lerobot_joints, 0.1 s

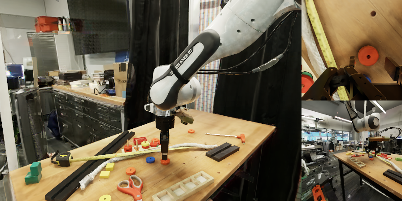R joints -3 13 2 -124 1 137 -44, 562 -10 38, 0 0 -100, -67 74 0, 50. Camera 122 471 407, 71 -67 -22, -69 -72 -3
{"j1.pos": -2.8, "j2.pos": 13.1, "j3.pos": 1.6, "j4.pos": -124.0, "j5.pos": 0.7, "j6.pos": 137.1, "j7.pos": -43.6, "grip.pos": 60}

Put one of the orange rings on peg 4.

{"j1.pos": -2.7, "j2.pos": 14.1, "j3.pos": 1.6, "j4.pos": -124.5, "j5.pos": 0.6, "j6.pos": 138.6, "j7.pos": -43.5, "grip.pos": 60}
